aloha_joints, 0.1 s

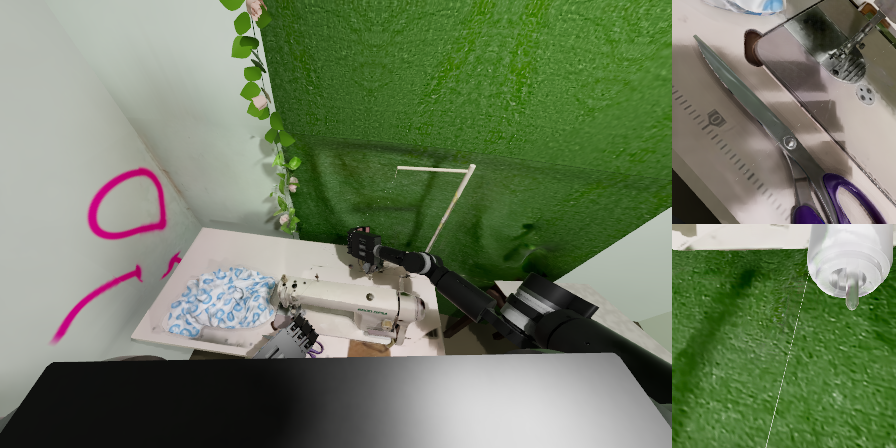R joints 144 -89 -151 -32 83 18 -106, 682 -185 123, 4 1 -100, 99 11 4, 75, tips -28 90 164, -11 167 191, -16 192 169, -13 211 139. L joints 108 102 86 55 -117 -59 -1, 286 138 89, -4 -73 -68, -100 0 5, 78, tips -27 -96 159, -7 -178 185, -14 -201 161, -14 -218 131. Torso joints 73. Base. Camera 109 1 972, 65 -1 -76, -1 -100 0
[1.883, 1.784, 1.501, 0.968, -2.045, -1.036, -0.017, 0.64, -0.027, -0.096, 0.159, -0.007, -0.178, 0.185, -0.014, -0.201, 0.161, -0.014, -0.218, 0.131, 2.506, -1.560, -2.628, -0.566, 1.440, 0.322, -1.853, 0.64, -0.028, 0.090, 0.164, -0.011, 0.167, 0.191, -0.016, 0.192, 0.169, -0.013, 0.211, 0.139, 0.073, 0.000, 0.000, 0.000]

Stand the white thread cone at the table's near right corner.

[1.883, 1.784, 1.501, 0.968, -2.045, -1.036, -0.017, 0.64, -0.028, -0.096, 0.159, -0.008, -0.177, 0.185, -0.013, -0.202, 0.162, -0.014, -0.218, 0.131, 2.489, -1.581, -2.598, -0.516, 1.519, 0.312, -1.992, 0.63, -0.028, 0.090, 0.164, -0.011, 0.167, 0.191, -0.016, 0.192, 0.168, -0.013, 0.211, 0.140, 0.073, 0.000, 0.000, 0.000]
